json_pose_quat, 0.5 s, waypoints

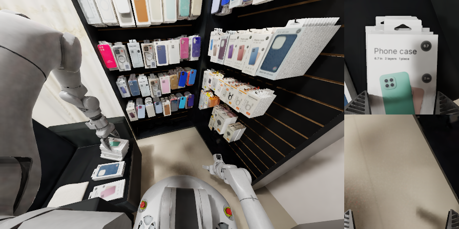R 420 -229 -168, 48 0 -88, -1 -100 -1, 119. L 431 492 111, 0 0 -100, 99 -15 0, 87. Base. Head 4 39. Camera 38 28 683, 78 8 -62, 6 -100 -5
{"right": {"position": [0.420, -0.229, -0.168], "rotation": [0.003, -0.969, 0.007, -0.245], "gripper": 0.119}, "left": {"position": [0.431, 0.492, 0.111], "rotation": [0.000, 0.757, 0.653, 0.000], "gripper": 0.087}, "base": [0.000, 0.000, 0.000], "head": [0.075, 0.673]}

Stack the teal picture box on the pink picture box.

{"left": {"position": [0.416, 0.488, 0.135], "rotation": [0.002, 0.755, 0.656, -0.001], "gripper": 0.082}}
